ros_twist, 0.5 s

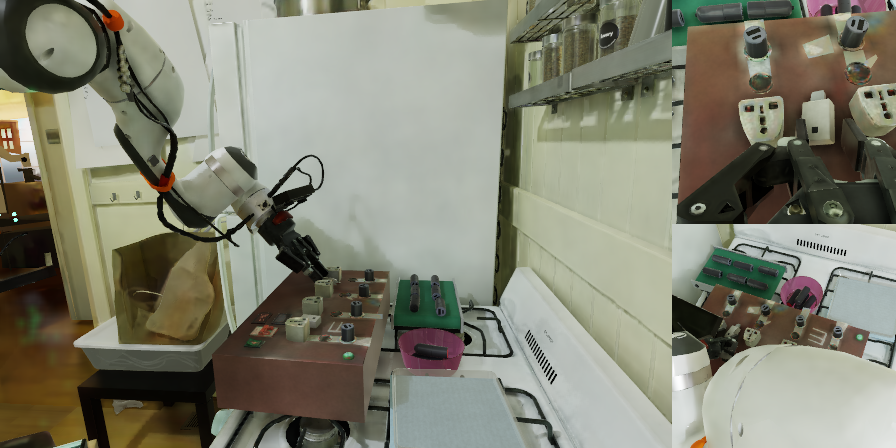R 561 247 142, 51 -46 -73, -67 -74 0, 30. Camera 278 -530 420, 38 90 -20, 92 -39 -4

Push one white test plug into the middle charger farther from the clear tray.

twist: {linear: {x: 0.000, y: 0.000, z: 0.000}, angular: {x: 0.00, y: 0.00, z: 0.00}}
gripper: {position: 0.030}
